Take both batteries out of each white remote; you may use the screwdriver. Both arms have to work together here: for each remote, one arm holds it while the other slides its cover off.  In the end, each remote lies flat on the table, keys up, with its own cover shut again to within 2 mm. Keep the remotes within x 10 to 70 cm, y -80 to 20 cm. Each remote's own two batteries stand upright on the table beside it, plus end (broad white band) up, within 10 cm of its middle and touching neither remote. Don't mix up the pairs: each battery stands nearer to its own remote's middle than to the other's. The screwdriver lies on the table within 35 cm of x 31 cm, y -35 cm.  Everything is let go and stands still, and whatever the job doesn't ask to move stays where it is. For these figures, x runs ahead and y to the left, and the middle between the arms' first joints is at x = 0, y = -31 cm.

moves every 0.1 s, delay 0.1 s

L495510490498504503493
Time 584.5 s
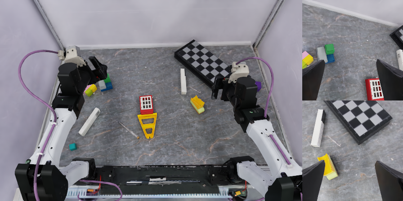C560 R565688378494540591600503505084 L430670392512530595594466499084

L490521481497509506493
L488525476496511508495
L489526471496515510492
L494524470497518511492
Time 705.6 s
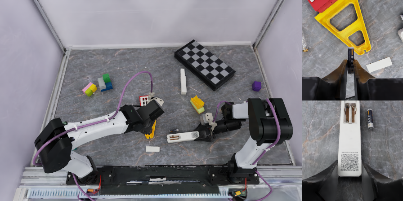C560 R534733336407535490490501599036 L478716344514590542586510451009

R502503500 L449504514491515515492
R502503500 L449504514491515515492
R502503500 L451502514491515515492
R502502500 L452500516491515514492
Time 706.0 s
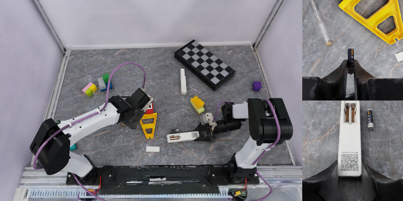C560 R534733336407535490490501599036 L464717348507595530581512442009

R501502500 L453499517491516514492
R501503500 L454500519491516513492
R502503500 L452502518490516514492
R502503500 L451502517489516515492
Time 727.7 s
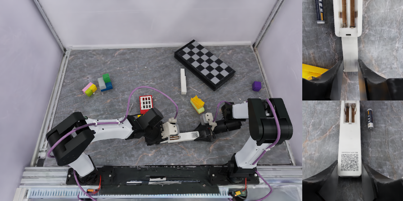C560 R534733336407535490490501600036 L497734334554584504508500400023

R502503500 L504499497500502499500
R502502500 L503500497
R502503500 L503499493
R502503500 L503499489
R502503500 L503499490
R502503500 L502499488499502498500
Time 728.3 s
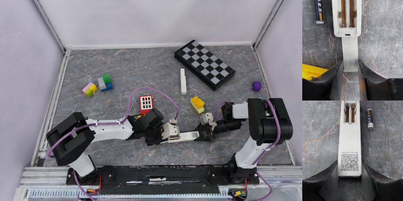C560 R534733336407535490490501600036 L497735334553585505508501400023

R502502500 L501499487499502497500
R502502500 L501499486498502496500
R501503500 L500499485498503494500
R501503499 L499499485498504492500
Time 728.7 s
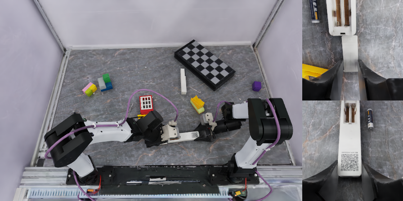C560 R534733336407535490490501600036 L497734332554584506507503400023

R502503500 L499499485498504492500
R502503500 L500500486497504494500
R502503500 L502500489496503496500
R502502500 L503500490496503497500
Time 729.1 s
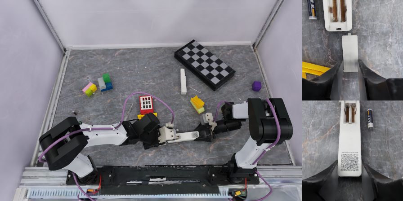C560 R534733336407535490490501600036 L496734331558581507506504400023

R502502500 L503500490496503497500
R502503500 L503500490496503497500
R502503500 L503500491496503497500
R502503500 L503500491496503498500
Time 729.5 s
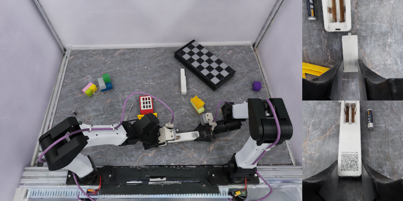C560 R534733336407535490490501600036 L496734330559581506506504400023

R502502500 L502500493497502498500
R501502500 L502500494497502499500
R501503499 L502500496
R502503500 L501500497
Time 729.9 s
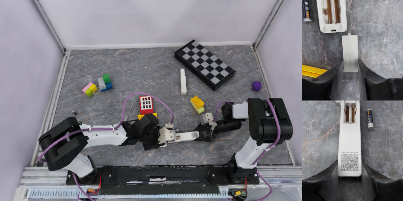C560 R534733336407535490490501600036 L496734329560580503504501400023

R502503500
R502502500
R502503500
R502503500
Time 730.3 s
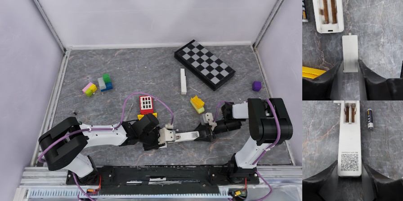C560 R534733336407535490490501600036 L496734328560580502503500400023

R502502500 L501500501500500500514
R502502500 L501499501500500500511
R502503500 L501499501501499500508
R502503500
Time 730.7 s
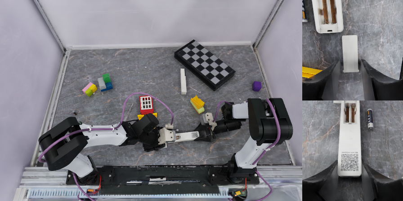C560 R534733336407535490490501600036 L496734328560580502503500400034

R501502500
R501502499
R502503500 L498501501
R502503500 L495502501
R502503500 L494502501
R502502500 L494502501
R502502500 L494503501
R502503500 L494503501
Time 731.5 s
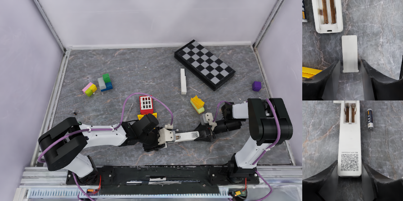C560 R534733336407535490490501600036 L497734328561579502503500400033

R502503500 L494502501
R502503500 L494503501
R502502500 L494503501
R501502500 L494503501
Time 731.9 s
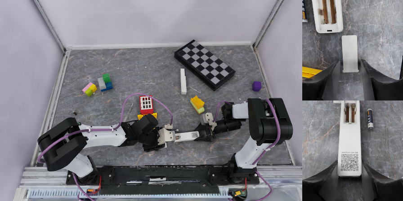C560 R534733336407535490490501600036 L496734328561579502503500400033

R501503500 L495503500
R502503500 L495503500
R502503500 L495503500
R502503500 L495503500499500502495
R502503500 L496502500499500501495
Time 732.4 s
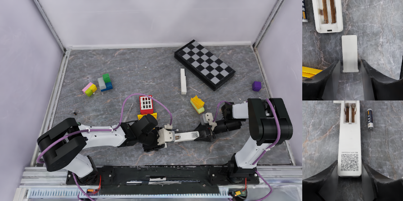C560 R534733336407535490490501600036 L496734328562579502503501400033

R502502500 L497502501500500501490
R502503500 L497502502500500501490
R502503500 L497502503501499501490
R502502500 L498502504501499502490
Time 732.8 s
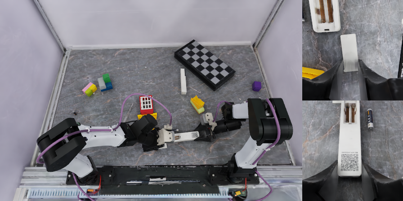C560 R534733336407535490490501600036 L496734327562578501502499400023

R502503500 L498502503501499502495
R502503500 L498502504501499502495
R501503500 L499491504501499502495
R501502500 L500480503501499501505
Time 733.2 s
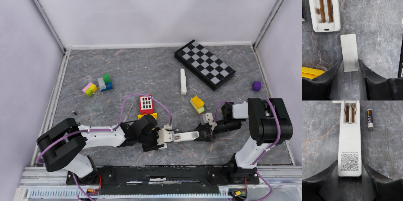C560 R534733336407535490490501600036 L496734327562579501502499400023

R502503500 L503470503
R502503500 L510460505
R502503500 L525455513503500495500
R502502500 L535454518505500492500
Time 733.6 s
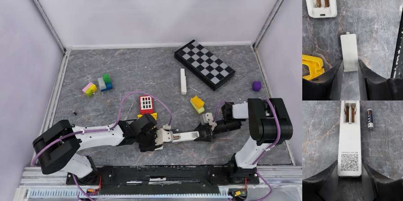C560 R534733336407535490490501600036 L492732326555584499504497400023

R502503500 L537464519505500491500
R502503500 L534475517504500491500
R502503500 L531483515503500492500
R502503500 L530483514503500492500
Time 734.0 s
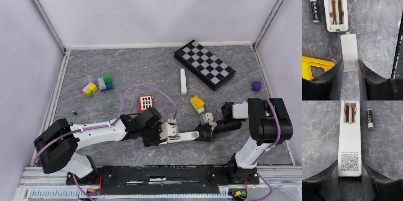C560 R534733336407535490490501600036 L496726329556583501504498400023

R502503500 L532479515504500490500
R502503500 L533477516504500489500
R502503500 L533478515504500489500
R502502500 L534478516504500489500
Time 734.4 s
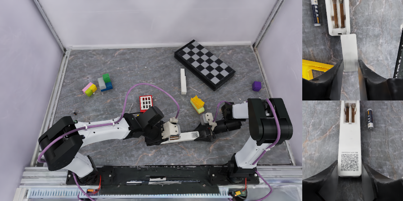C560 R534733336407535490490501600036 L498726331555584501505498400023

R501503500 L532478515504500489500
R501503500 L530478514504500489500
R502503500 L528478513504500489500
R502503500 L527478512504500489500
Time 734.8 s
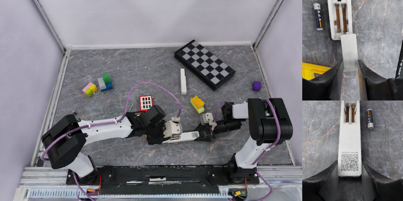C560 R534733336407535490490501600036 L500726332555584501505498400023

R502503500 L527478512504500489500
R502502500 L527478512504500489500
R502503500 L524480510504500490500
R502503500 L518486506503500492500
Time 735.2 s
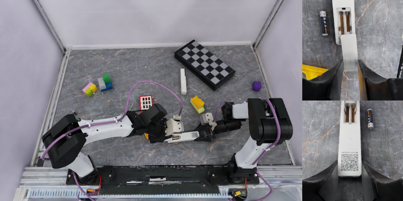C560 R534733336407535490490501600036 L503724334558582503505500400023

R502503500 L510493502501500495500
R502503500 L505497499
R502502500 L502499498
R501502500 L501500497
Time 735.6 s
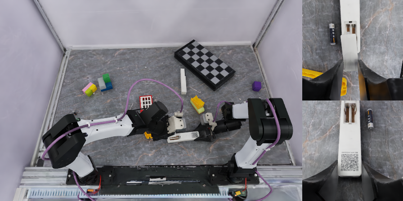C560 R534733336407535490490501600036 L506721335562578505506502400023

R502503500 L500501497
R502503500 L499501498
R502503500
R502503500
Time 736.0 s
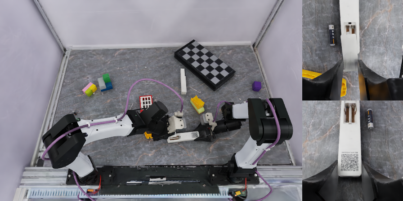C560 R534733336407535490490501600036 L507721335563578505506501400023

R502503500
R502503500
R502502500
R501503499
R502503500
R502503500
R502502500
R502503500
R502503500
R502502500 L499507500500501503500
R502503499 L499512500500502504500
R501503499 L500516500499502505500
R502503500 L500513500500502504500
R502503500 L501509501501503503500
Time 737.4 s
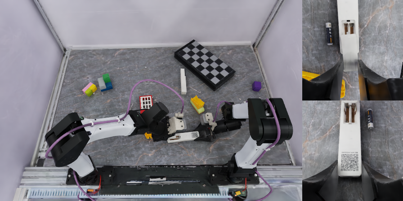C560 R534733336407535490490501600036 L506724335560580503505499400023

R502503500 L502506502502503503500
R501503500 L503507502502504503500
R502503500 L503508503502504503500
R502502500 L504507503502504503500
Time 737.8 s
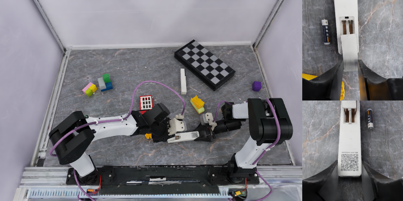C560 R534733336407535490490501600036 L506728335557582501504499400023

R502503500 L504503503502503502500
R502503500 L505500503502503501500
R502503500 L503499502502502501500
R502503500 L503498502
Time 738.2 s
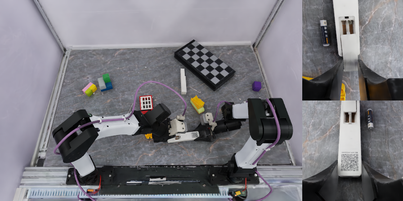C560 R534733336407535490490501600036 L506729335556583500503499400023

R501502500 L503498502
R501503500 L503498501
R502503500 L502499501
R502503500
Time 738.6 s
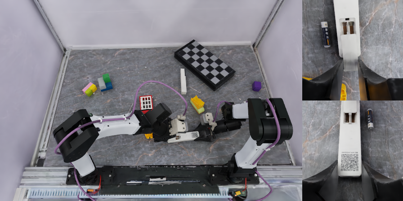C560 R534733336407535490490501600036 L507729335556583500502499400023

R502502500
R502503500
R502503500
R502503500
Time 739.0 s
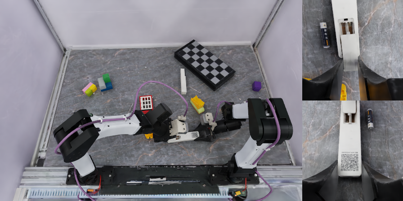C560 R534733336407535490490501600036 L507729335556583500501500400023

R502503500
R502502500
R502503500
R502503500
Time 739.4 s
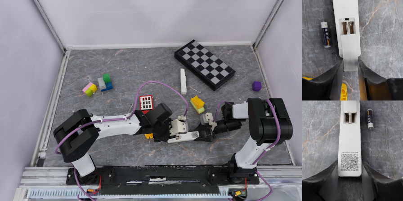C560 R534733336407535490490501600036 L507729335555583501501500400023

R502503500 L501500500
R502502500 L501501501
R502503500 L501502500
R501502500 L501504501499500501500
R501503500 L501503501
R502503500
R502503500
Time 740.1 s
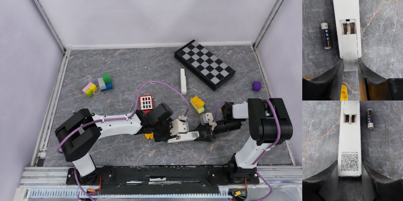C560 R534733336407535490490501600036 L507730336555584501501500400023

R502503500
R502503500
R502503500
R502503500
R502503500
R502503500 L499501499500500500514
R502503500
R502503500
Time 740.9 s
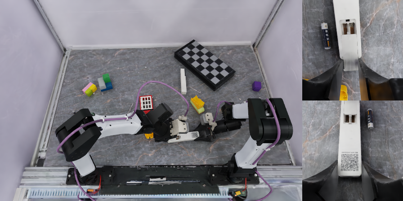C560 R534733336407535490490501600036 L507730336555584500501500400030

R502503500 L499500499500500500490
R502503499 L499500499500500500495
R501502500 L499500499500500500492
R501503499
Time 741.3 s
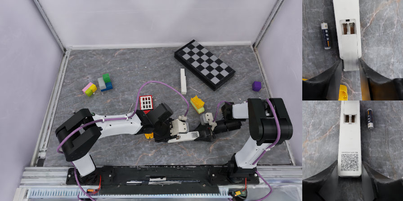C560 R534733336407535490490501600036 L507730336555584500501500400028

R502503500
R502503500
R502503500
R502503500
R502503500 L499501499500500500510
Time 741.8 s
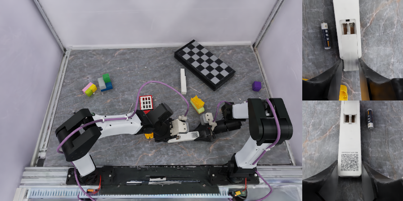C560 R534733336407535490490501600036 L507730336555584500501500400026

R502503500 L499500500500500500510
R502503500 L499500500500500500508
R502503500
R502503500
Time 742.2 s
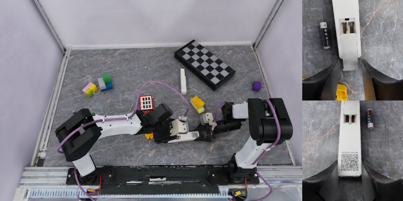C560 R534733336407535490490501600036 L507730335554584500501500400035

R502503500
R502502500 L495501500500499497500
R502503500 L490502500500498494500
R501503499 L488502499501497493500
R502503499 L494496502501497490500
R502503500 L500492505502497489500
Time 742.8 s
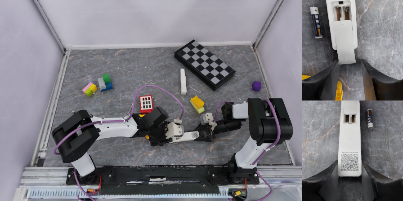C560 R534733336407535490490501600036 L501734333555584501503500400035

R502503500 L502492505501497489500
R502503500 L501493504500497490500
R502503500 L500493503500498490500
R502502500 L502492503500498492500
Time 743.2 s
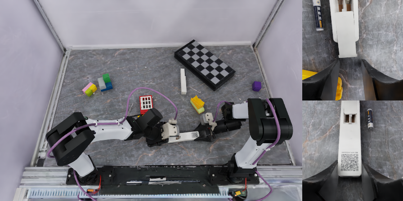C560 R534733336407535490490501600036 L499734334559581503504501400035

R502503499 L505492503500498493500
R502503500 L507492503499499494500
R502503500 L506493502499499495500
R501503499 L505494501498499496500
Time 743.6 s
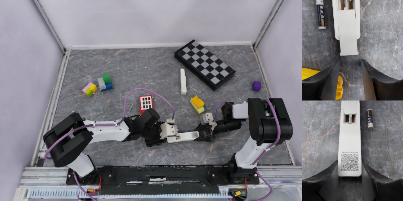C560 R534733336407535490490501600036 L499734334562579504505502400035

R501503499 L504494501498499496500
R502503500 L504495501499499497500
R502503500 L503495501
R502503500 L502497500
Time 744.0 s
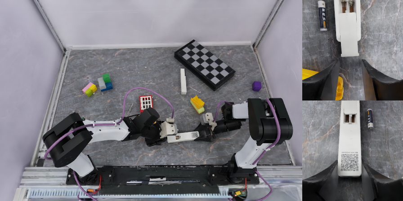C560 R534733336407535490490501600036 L500733334563577504505501400035

R502503500
R502503500
R502503500
R502503500
R502503500 L500500500500500500475
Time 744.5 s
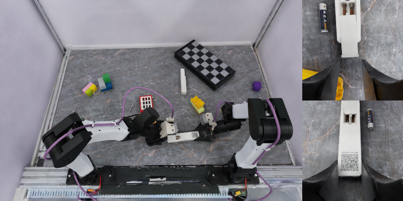C560 R534733336407535490490501600036 L500732334564577504506500400035

R502503500 L500500500500500500475
R502503500 L500500500500500500481
R502502500
R502503500
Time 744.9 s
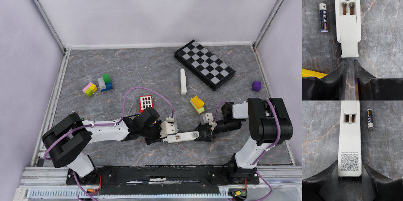C560 R534733336407535490490501600036 L500732334564577504506500400011

R501503500
R502503500
R502503500
R502503500 L505500501
R502503500 L510500501
R502503500 L515500502
R502503500 L519499504
R502503500 L521500504
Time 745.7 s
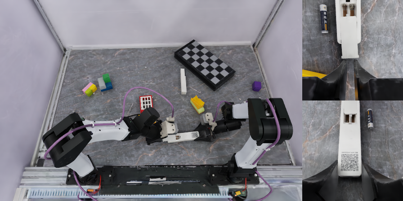C560 R534733336407535490490501600036 L501732335564576504506500400010

R502503499 L519500503
R502503500 L516501504
R502503499 L515501504
R501503499 L515502505
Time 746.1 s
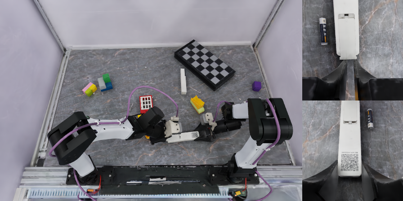C560 R534733336407535490490501600036 L505731334565576503506499400010

R502503500 L516502505
R502503500 L517501505
R502502500 L516499505
R502503500 L513497506503500499500
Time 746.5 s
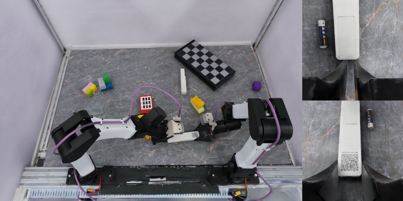C560 R534733336407535490490501600036 L506733334563577502506498400010

R502503499 L512497506503500499500
R502503500 L512497506503500499500
R502503500 L512497506503500499500
R501503499 L512497505503500498500
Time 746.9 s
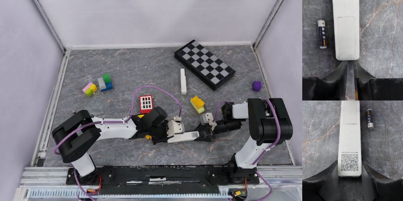C560 R534733336407535490490501600036 L506733334562578502507498400010

R502503500 L512495505503500497500
R502503500 L512494505503501496500
R502503500 L512494505503501496500
R502502500 L512494505503501495500
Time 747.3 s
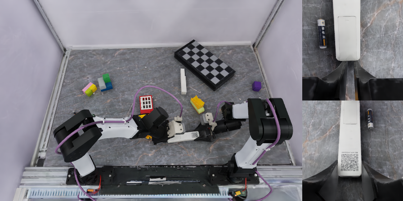C560 R534733336407535490490501600036 L506734335561579503507498400010

R502503500 L512493505503501495500
R502503500 L504485505503501495514
R502503500 L495476504503501495514
R501488500 L490471506505501494518
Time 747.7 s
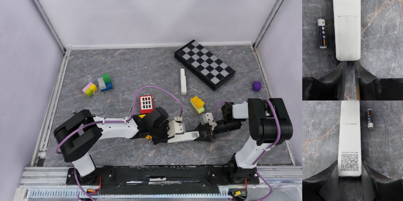C560 R534733336407535490490501600036 L506733335561579503507498400022

R500472500 L485467507507501494509
R500467500 L483475506506502496506
R498459505494503499490 L476486506508502499500
R493454508487506502490 L471495506509502501500
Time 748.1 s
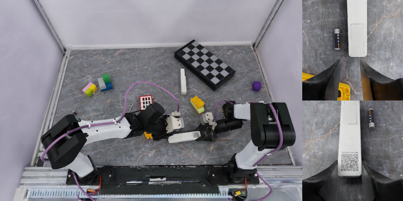C560 R536730336409540490490501599036 L508721338569572509507506400031

R489452512479509503490 L469497508512502501506
R486450514475510504490 L472493513515502499506
R485453514473511504490 L476491518518501498506
R485455513472512505490 L477492520519501498500
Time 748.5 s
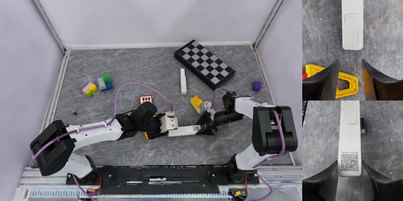C560 R535721340409541490497516599036 L503716340572567516506517402036

R484458511471512506490 L478493520519501498505
R483459511470513506490 L478492521519501498500
R482459513470513507490 L479492521519500497505
R482457514470513508490 L479491521519500497500
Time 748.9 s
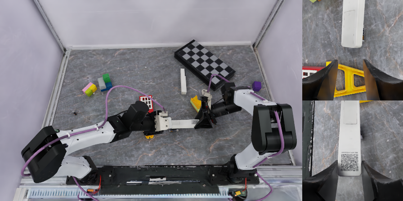C560 R533715345409541491508539592036 L500711346577559525506533406041

R482456515471513509490 L479491520520500497505
R481455514471513509490 L480490520520500497500
R481454513471512510490 L481490519520501497505
R480452514472512510490 L482490519519501497500
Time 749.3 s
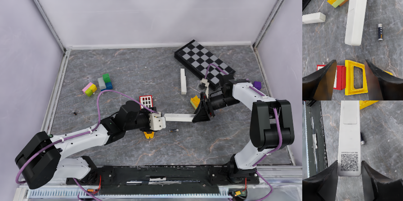C560 R530709349409541492520561577036 L496706352580549535509549413046

R481452515472512510490 L482490518519501497505
R481452514472512510490 L483489516519502496500
R481452514472512510490 L484489515519503496505
R481452514472512511490 L485488515519503495500
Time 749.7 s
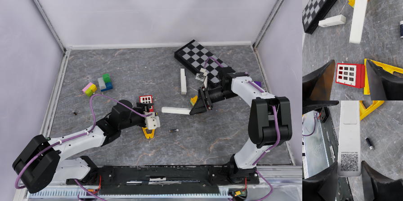C560 R528702354408539494529578556036 L493701358582537544512563423051

R481452514473511511490 L486487514519503495505
R481451516474511511490 L486487513519503495500
R481451517475511510490 L487489513519503496505
R482451517476510510490 L487491513519503496500
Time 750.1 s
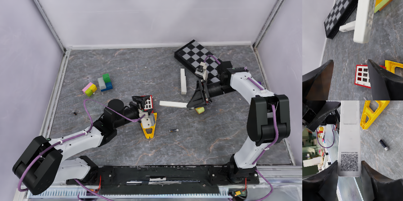C560 R525696358407538496535589528036 L489694364585522548517575436056

R483451516476510510490 L487493513518503497505
R483451517476510511490 L486492512518503497500
R483451516476510511490 L486489512519503496505
R483450516476510511490 L486489511519503496500
